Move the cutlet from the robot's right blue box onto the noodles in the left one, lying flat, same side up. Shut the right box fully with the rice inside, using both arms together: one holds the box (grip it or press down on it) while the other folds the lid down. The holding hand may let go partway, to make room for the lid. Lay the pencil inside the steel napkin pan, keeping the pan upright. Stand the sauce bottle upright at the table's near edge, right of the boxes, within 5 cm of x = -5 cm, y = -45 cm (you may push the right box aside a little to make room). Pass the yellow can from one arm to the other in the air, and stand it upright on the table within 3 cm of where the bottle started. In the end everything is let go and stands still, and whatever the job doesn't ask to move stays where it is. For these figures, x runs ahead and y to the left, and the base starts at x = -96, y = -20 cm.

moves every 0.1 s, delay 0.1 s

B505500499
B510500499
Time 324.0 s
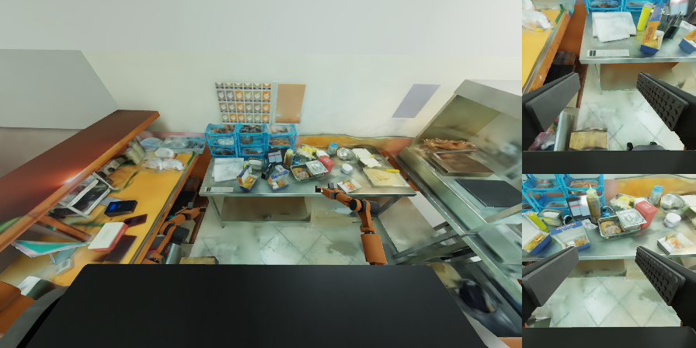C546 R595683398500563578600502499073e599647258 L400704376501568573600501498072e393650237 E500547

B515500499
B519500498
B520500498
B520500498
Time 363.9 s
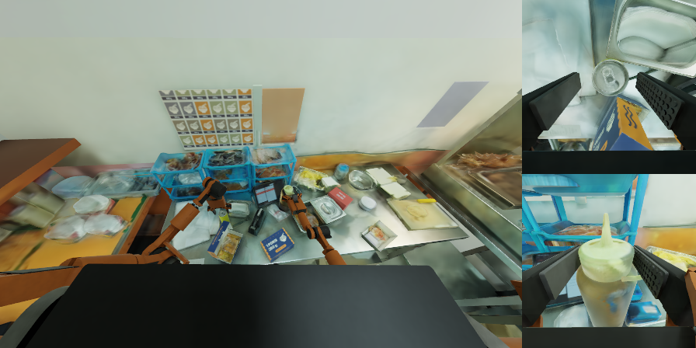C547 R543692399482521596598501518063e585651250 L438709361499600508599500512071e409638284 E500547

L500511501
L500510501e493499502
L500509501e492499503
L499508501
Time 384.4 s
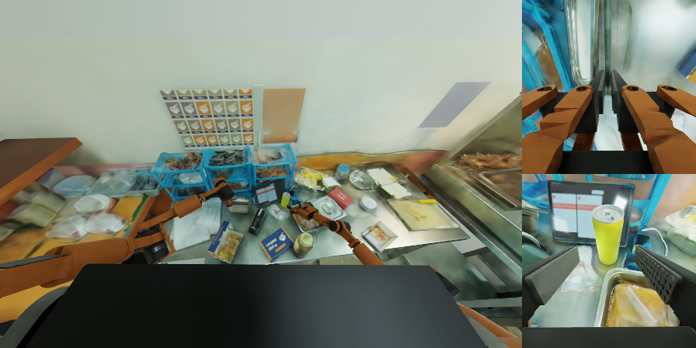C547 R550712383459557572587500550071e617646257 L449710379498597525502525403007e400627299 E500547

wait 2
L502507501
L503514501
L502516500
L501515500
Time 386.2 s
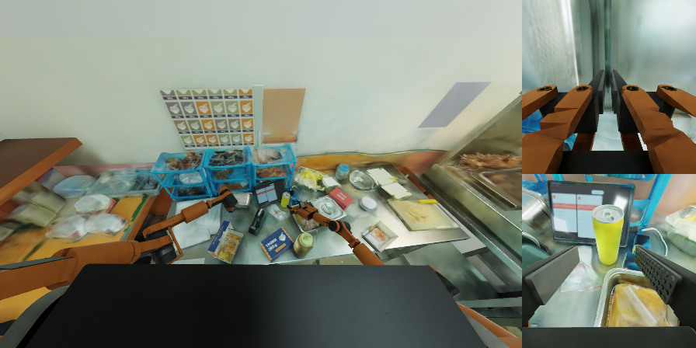C547 R550712383459557572587500550071e617646257 L450727379498597524502524403007e407629297 E500547

L500501500500499499514
L500501500500499499512
L500500500500500500510
hold
hold
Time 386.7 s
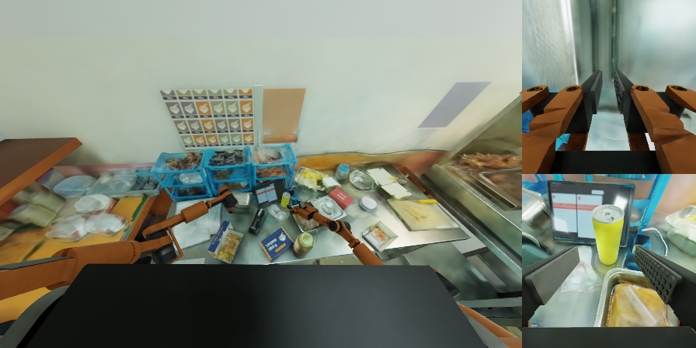C547 R550712383459557572587500550071e617646257 L450727379498597524502524403016e407629297 E500547

hold
hold
L500489497
L501477494
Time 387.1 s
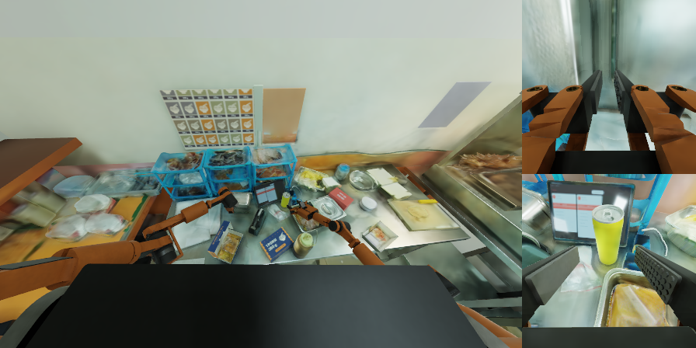C547 R550712383459557572587500550071e617646257 L450726379499597525502525403016e406630297 E500547

L500471492
L499469492
L499469492
L500470492
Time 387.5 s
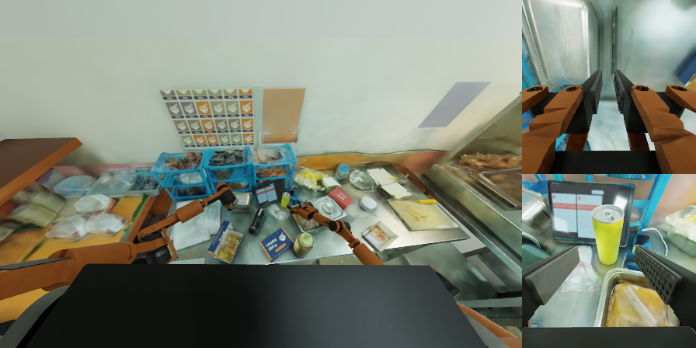C547 R550712383459557572587500550071e617646257 L451713376499597525502525403016e402630296 E500547

L500477493
L499483495
L499491498
hold
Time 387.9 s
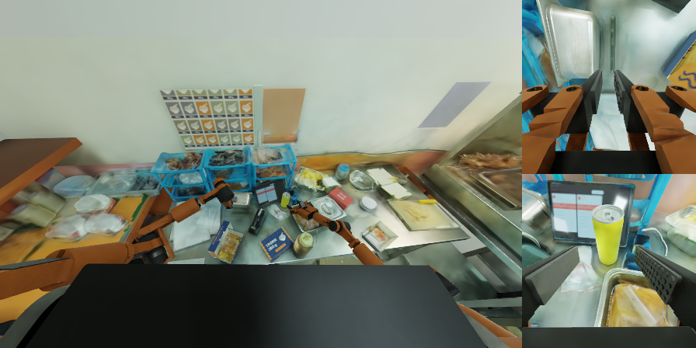C547 R550712383459557572587500550071e617646257 L451704373499597525502525403016e400630296 E500547

hold
hold
Re499504499 Le500503501
Re499507498 Le500505502
Re501509498 Le500507503
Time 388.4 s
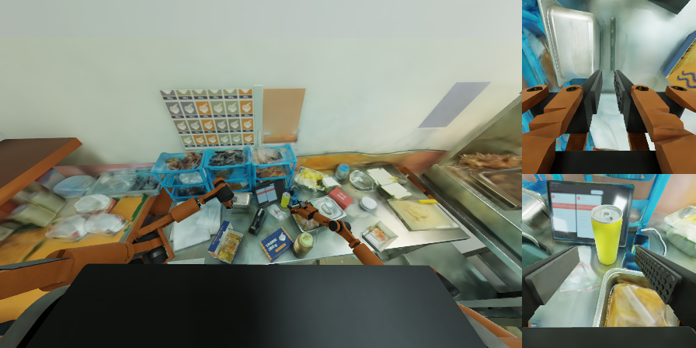C547 R550713384460557572587500549071e617647256 L451704373499597525502525403016e400631296 E500547

Re500510498 L501502499e500508502
Re500510498 Le500507503
Re500510498 Le500507503
R500498501e501510498 Le499507503
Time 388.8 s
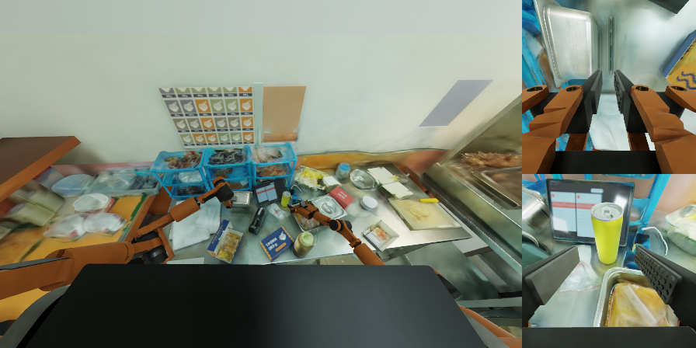C546 R557709390459557571587500550071e624646263 L458701379499597525502525403016e407629302 E500547

Re500510498 Le500507503
R500497500e501510498 L500498500e499507503
R500498500e501510498 Le500507503
R500497500e501510498 L500497500e499507504
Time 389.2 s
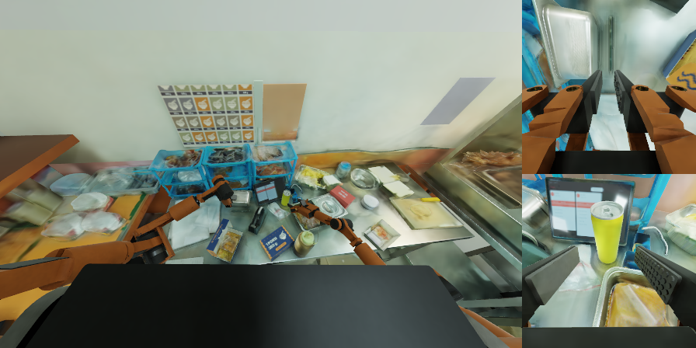C547 R555710384460557572587500549071e621649255 L456702374499597525500525403016e404632299 E500547

R501498500e501510498 L500498500e500507503
R501497500e501509498 L499497500e499506504
Re501509499 Le500506503
R500497500e501509499 L500497500e500506504
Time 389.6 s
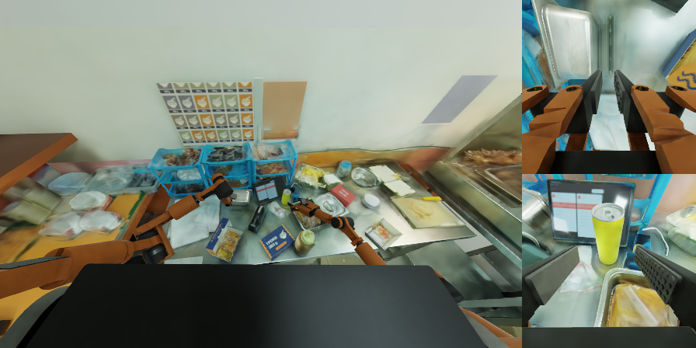C546 R554704385459557572587500549071e620646256 L455696374499597524501524403016e403629299 E500547

R500498500e501510499 Le500507504
R500497500e501510499 L500497500e500507504
Re501510499 Le500507503
R500497500e501509499 L500497500e500506504
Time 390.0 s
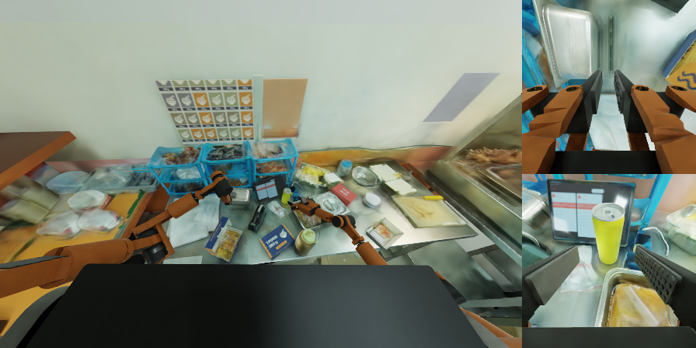C546 R552703386459557572587500549071e619648256 L453695375499597525501525403016e401630301 E500547

Re501509499 L500498500e500506504
R500497500e501509499 L500497499e500506504
Re501509499 L500498500e500506503
R500497499e501509500 L500497500e500506504
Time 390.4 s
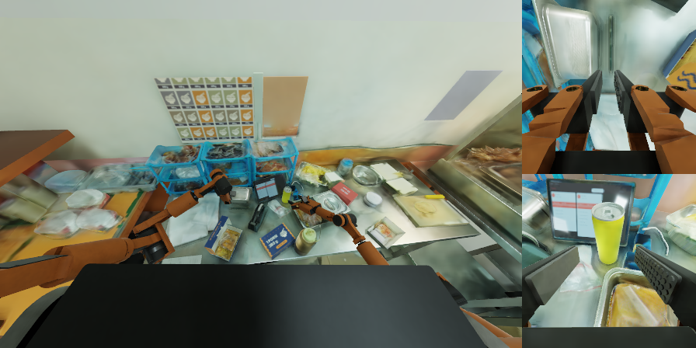C547 R555698385459557571587500550071e623646256 L457690374499597524502524403016e405627300 E500547

R501498500e501509500 L500498500e500506504
R501497500e501509500 L500497500e500506504
Re501509500 Le501506504
R499497500e501509500 L500497499e500506504
